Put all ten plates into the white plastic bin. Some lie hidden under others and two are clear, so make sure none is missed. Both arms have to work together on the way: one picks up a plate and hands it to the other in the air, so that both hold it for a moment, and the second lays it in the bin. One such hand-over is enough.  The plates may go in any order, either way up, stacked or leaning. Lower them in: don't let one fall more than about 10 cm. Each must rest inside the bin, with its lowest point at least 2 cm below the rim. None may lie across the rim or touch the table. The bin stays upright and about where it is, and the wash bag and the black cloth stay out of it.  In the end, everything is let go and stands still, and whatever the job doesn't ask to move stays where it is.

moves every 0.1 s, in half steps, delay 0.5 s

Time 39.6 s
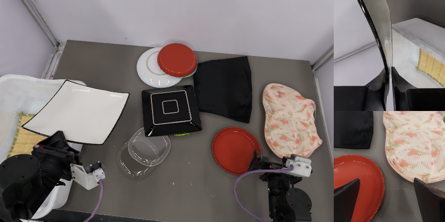C565 R583675291523519595597500477090 L430631295518554582486584448008

L453470513495496494493
L455484515494500497493
L459498516489504495493
L448510521485502493493
L458506518489502495493
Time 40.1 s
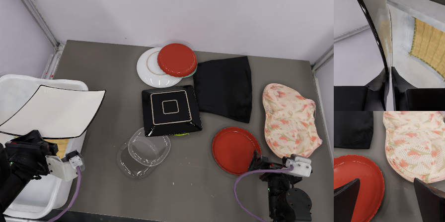C565 R583675291523519595597500477090 L415628295507561579495579439008

L472522523488508497493
L491538527485516495493
L489554533479516494493
L491544531485514493493
L498552534487512493493
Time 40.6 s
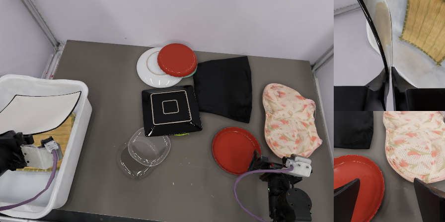C565 R583675291523519595597500477090 L399630295496570571505571430008

L506556540489512495493
L509572547485512495493
L506568542487510495493
L510580523491510495493
L510586501495506494493
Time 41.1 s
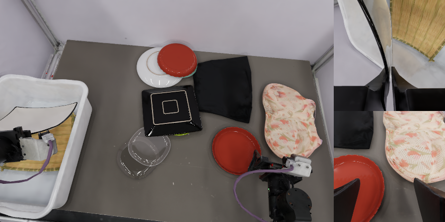C565 R583675291523519595597500477090 L393639297495581559505559420008

L512566497499506494493
L512562481497506494493
L514562462495506492493
L516558460495506492493
L518552462491506491493
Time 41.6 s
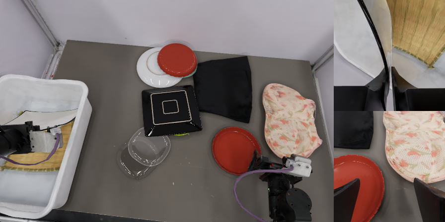C565 R583675291523519595597500477090 L392651303496585552504552415008

L517544468487506489529
L517538470485506488529
L517538468485506488526
L519536468485506488500
L522526456482506486500
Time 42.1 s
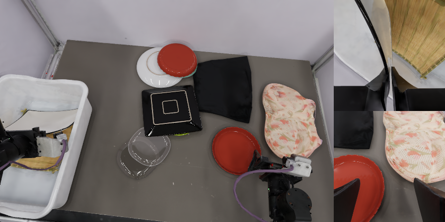C565 R583675291523519595597500477090 L392656303495583556502556417008

L522518445480506484500
L523496435478506484500
L527480431476506482500
L533472434472508481500
L536472438470508479500
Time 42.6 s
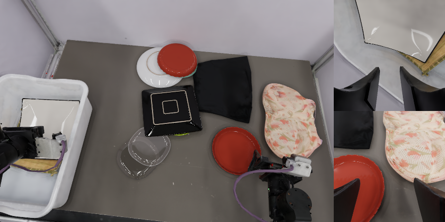C565 R583675291523519595597500477090 L392654303493581559501559419036

L536496442465508475500
L537520446463508476500
L535554450461508474500
L535572454463508474500
L534574458465508475500
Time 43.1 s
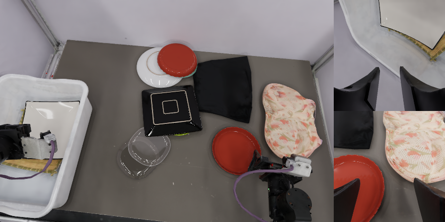C565 R583675291523519595597500477090 L390639300489576564499564423036

L534568462469508477500
L533566464469508477500
L533566464471508477500
L531562467472506479500
L525552469478506482500
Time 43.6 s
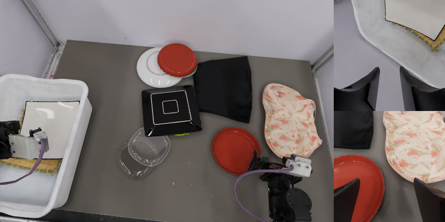C565 R583675291523519595597500477090 L390631298490578562499562422036

L521542472480504486500
L516532476485502491500
L509518485491500495500
L503510492
hold
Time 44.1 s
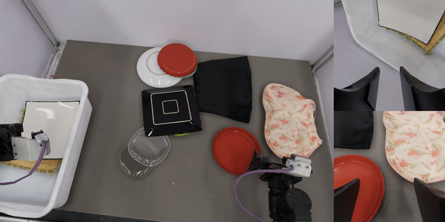C565 R583675291523519595597500477090 L392635297495582557501558418036

hold
L498494502
L498494502
L498494502
L498494502
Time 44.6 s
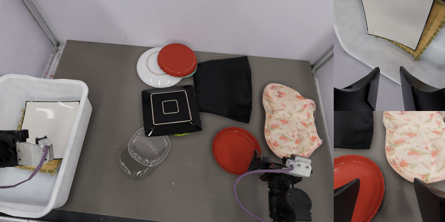C565 R583675291523519595597500477090 L394640293501586551503551414036

L498494502
L498494502
L496496502
L496496502
L496498502
L498498502
L526500513
L553502525502496502500
L574506533502494504500
L576512532504488504500
L567514529504480504500
L566514531504478504500
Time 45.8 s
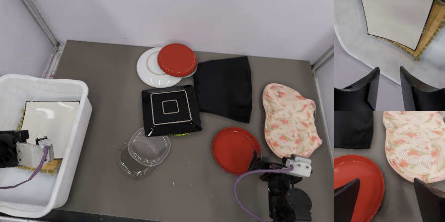C565 R583675291523519595597500477090 L395639293500586552503551414036

L539512524504478504500
L541514524504478504500
L545512524507478505500
L565514527507480505500
L551512523506484503500
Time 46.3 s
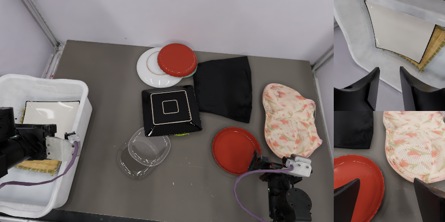C565 R583675291523519595597500477090 L411640299502585553499553415036

L547508523511480505514
L551502525515478505514
L571506527515480507510
L555504524512484503500
L551496527516482502500
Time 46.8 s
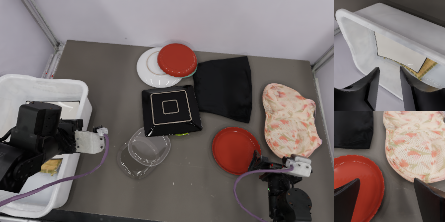C565 R583675291523519595597500477090 L425644303499584554501554416036

L555488528522480502500
L576492530524482503500
L563494526518486502500
L559496524520484502500
L559492524522482502500
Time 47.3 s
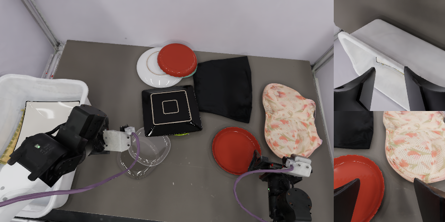C565 R583675291523519595597500477090 L437649304493584554504555416049

L577496524526482503500
L564496519521486504500
L560500518523484504500
L558498518524482503500
L576502518529482505500
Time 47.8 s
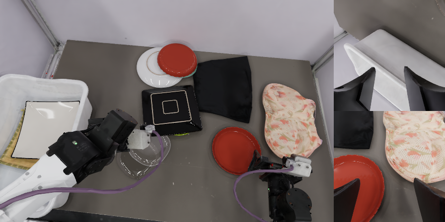C565 R583675291523519595597500477090 L449652306489580559507559420049

L562502514523488504500
L558504514524486503500
L556502514527486505500
L576506516531486507500
L561508510525490507500
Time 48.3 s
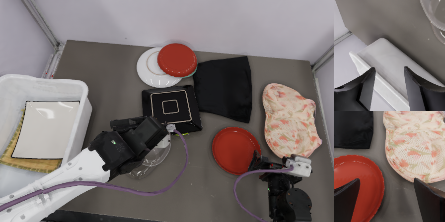C565 R583675291523519595597500477090 L463655308484575564509565425049

L557512506525488507500
L553510509529486507500
L569512511533486509500
L551512505527490509500
L544518501526490513500
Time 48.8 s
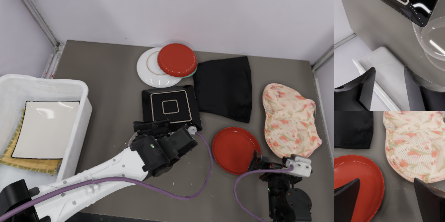C565 R583675291523519595597500477090 L477661308480569569509572431049

L539516504528490515500
L549516509531490513500
L536516500526494513500
L522514500524494516500
L515504505526492513500
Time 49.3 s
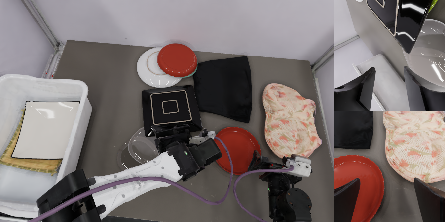C565 R583675291523519595597500477090 L490668308476562575511579439049

L517500508526492513500
L513504505524494514500
L506500501520496514500
L502494502520498514500
L505490506519498512500
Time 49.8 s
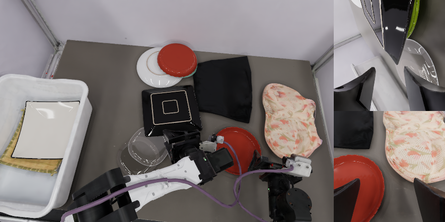C565 R583675291523519595597500477090 L499676308471553579510584447049

L505492508519498512500
L507496507520498514500
L507498505518498514500
L504492504516500514500
L500486500513500513500
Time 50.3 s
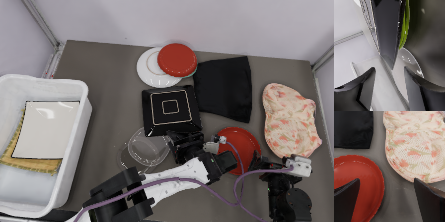C565 R583675291523519595597500477090 L501680309467547582510588453049

L498480500513500511500
L500478500513500511500
L500480500511500511500
L500480500511502511500
L498484500509502511500
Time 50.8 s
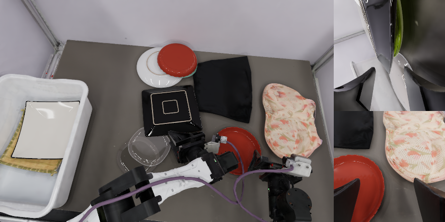C565 R583675291523519595597500477090 L503683310465543583509590457049

L496490500507502509500
L496494500505500508500
L496500502
hold
hold
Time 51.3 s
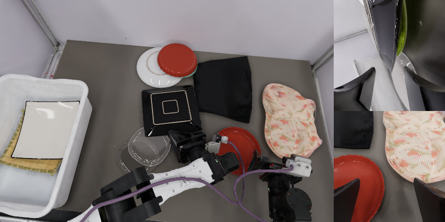C565 R583675291523519595597500477090 L503681310465540584508591460049

hold
hold
hold
hold
L501504514
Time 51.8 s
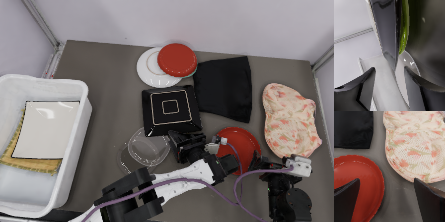C565 R583675291523519595597500477090 L502681310463536586503593462049

L501512526498500498500
L500512524
L500512520
L498512516
L497514514
L496514519
L495516525
L493518531
L492522537
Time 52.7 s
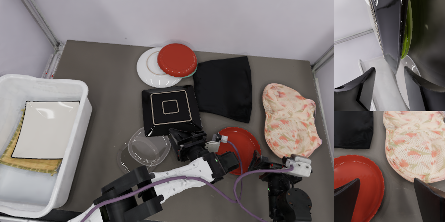C565 R583675291523519595597500477090 L503681312464536586504593463049

L492524537
L494526539
L494526541
L492526539
L493524531
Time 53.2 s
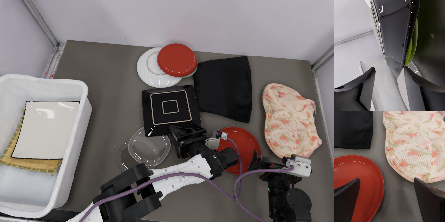C565 R583675291523519595597500477090 L503681315464536586504593463049

L493522525
L492518521500500496460
L490516521500500496460
L488514521500498498461
L488510523496498498478
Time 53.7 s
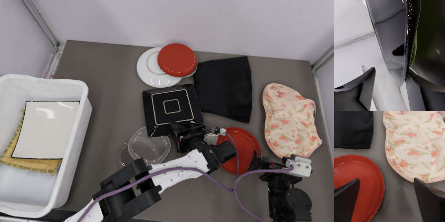C565 R583675291523519595597500477090 L503682319464536586502592462050

L487510526496498498478
L487508528496498498478
L487478529
L487450531
L485408546
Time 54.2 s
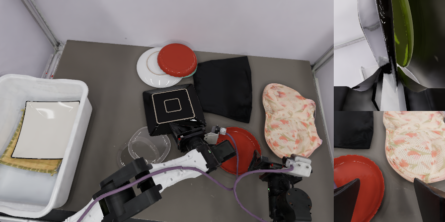C565 R583675291523519595597500477090 L503683320465535587502593463023

L484368560
L480338582497498494490
L480362575497498492480
L472366581495498494483
L474386563492502501488
L485394546490504505491
L487408533498502502491
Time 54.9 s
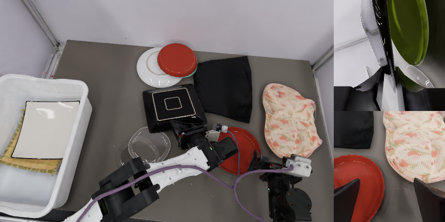C565 R583675291523519595597500477090 L504676322464535587500593463019

L488422523506500501491
L489438511510498503491
L489446509512498501491
L493444509514496499491
L493444511518496496491
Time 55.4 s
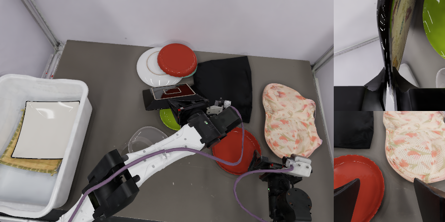C565 R583675291523519595597500477090 L502658334465541584504590458010

L493444511518496496491
L495446511517496494491
L495448507517494494491
L492450503516494496491
L492452501514494497491
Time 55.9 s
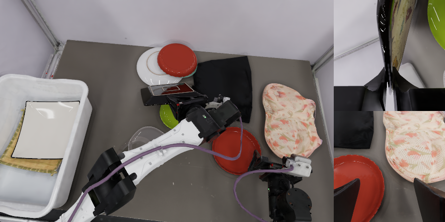C565 R583675291523519595597500477090 L501656335465543583501589454010

L494458501512496495491
L496466500508498495491
L496476500506498495491
L498492500
L502508500
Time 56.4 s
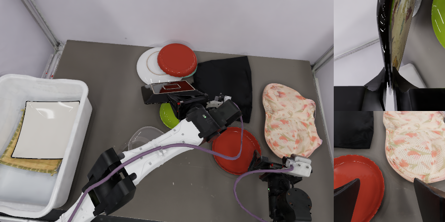C565 R583675291523519595597500477090 L501654336465541584501590457010

L504518502
L504520500
L504520502
L504520500
L504520500
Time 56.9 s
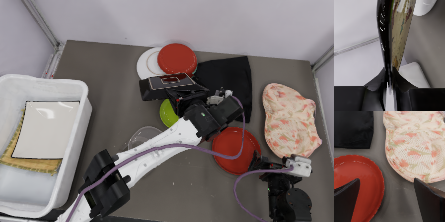C565 R583675291523519595597500477090 L500647336464536586503593462010

L504520500
L504518502
L504518502
L489486511492500499491
L474454521488496497491
L442426524485496495491
L412414519484496498491
L388434502478500504491
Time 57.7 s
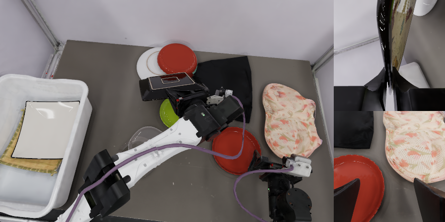C565 R583675291523519595597500477090 L500647336464536586504593463010

L382434486478506504491
L395430475484510498491
L411428475491512491491
L429436479497512488491
L436456481497514488491
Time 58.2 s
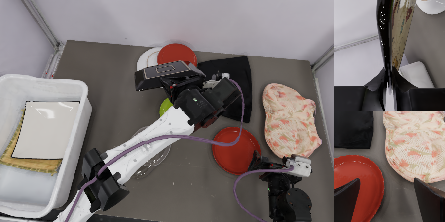C565 R583675291523519595597500477090 L491636341461540583510592461010

L436472481495514490491
L432480481493516493491
L451486489495514492491
L451482489499514490491
L450480487501516490491
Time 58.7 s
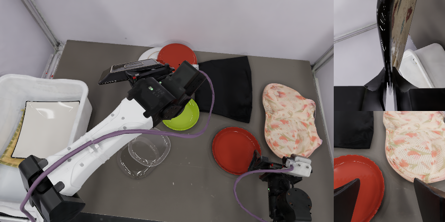C565 R583675291523519595597500477090 L471624337460544581509589456010

L442484482501518488491
L460486486499518490491
L455482489503516488491
L455486491505516489491
L446496485503520490491
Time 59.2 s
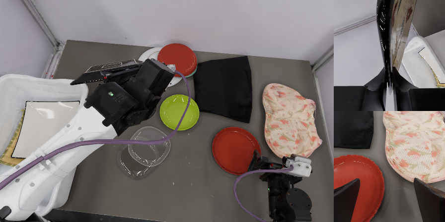C565 R583675291523519595597500477090 L456619333461545580508589454010

L463498490501520490491
L463492492505520489491
L465490494507522487491
L457498490507524487491
L474500497505524487491
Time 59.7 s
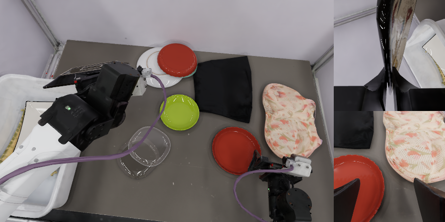C565 R583675291523519595597500477090 L442615328463545581508589454010

L470500497509522489491
L474502499511524489491
L467510495511528489491
L480506504509528489491
L479500506513528489491
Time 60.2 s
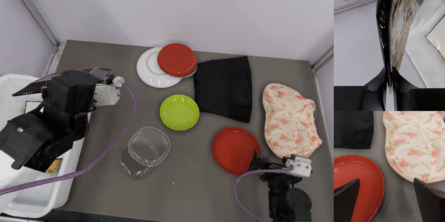C565 R583675291523519595597500477090 L424613320463546581508588454010

L483500508517530488491
L476508504517532486491
L489504511517532488491
L489502513519532490491
L494506517521536490491
